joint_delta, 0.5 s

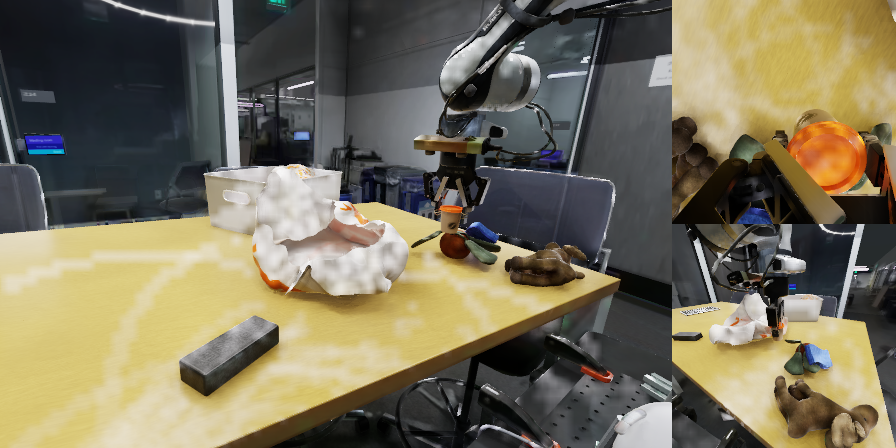R joints -11 -6 0 -141 -2 136 65, 460 -93 125, 0 -1 -100, 96 26 0, 52. Camera 29 545 296, 78 -57 -26, -59 -81 4

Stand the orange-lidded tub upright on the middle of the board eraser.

R501509498512503495496460
